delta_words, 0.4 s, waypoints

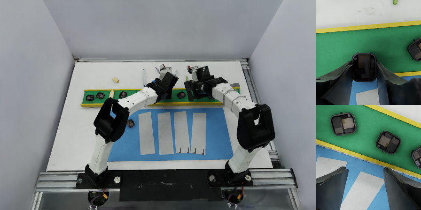R 191 852 569, -18 83 53, 95 -1 33, 54. L 23 871 601, 4 70 71, 100 1 -7, 36. Camera 962, -1 86 52, 100 1 0

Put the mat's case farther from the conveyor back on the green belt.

R open 1 L right 25 down 14 away 22 tipnear 1 cw 2 close 7
